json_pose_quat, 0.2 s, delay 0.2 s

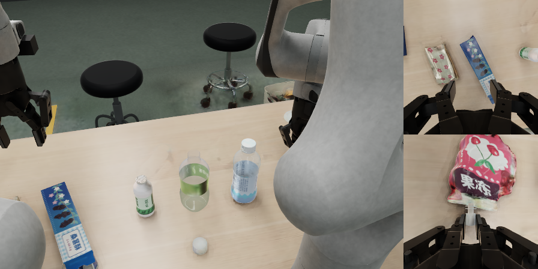R 350 -379 30, -28 17 -95, 2 99 17, 15. L 295 216 244, 1 0 -100, -15 -99 0, 52. Camera -247 22 629, 76 -19 -62, -24 -97 0
{"right": {"position": [0.350, -0.379, 0.030], "rotation": [0.142, 0.003, -0.986, -0.084], "gripper": 0.015}, "left": {"position": [0.295, 0.216, 0.244], "rotation": [0.001, -0.997, 0.077, -0.003], "gripper": 0.052}}

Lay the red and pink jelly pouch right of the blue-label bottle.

{"right": {"position": [0.351, -0.378, 0.029], "rotation": [0.129, 0.014, -0.988, -0.088], "gripper": 0.000}, "left": {"rotation": [0.001, -0.997, 0.078, -0.003]}}
